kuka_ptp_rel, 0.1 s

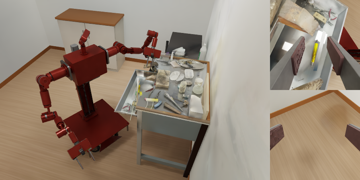R joints 112 -78 -84 -78 16 53 -10, 611 -405 -232, 75 0 -66, 0 -100 1, 94. L joints -87 -22 35 -116 -119 118 -1, 310 520 87, 24 -52 -82, -59 -75 30, 34. Torso joints 560. Base. Head 47 37. Camera 1394 -625 1142, -56 50 -66, 66 75 0

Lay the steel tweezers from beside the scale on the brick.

SET_base({forward 1.9, left 4.8, turn_left 0.00})
